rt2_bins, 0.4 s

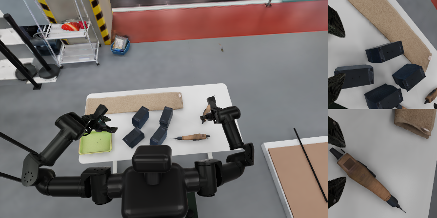R 520 -384 81, 46 9 -88, 22 -98 1, 57. L 415 254 253, 35 -44 -83, -79 -62 0, 69. Camera -157 -48 1408, 50 -2 -87, -6 -100 -2

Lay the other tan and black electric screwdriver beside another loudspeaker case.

0 153 117 126 127 134 71 98 128 128 128 128 128 128 68
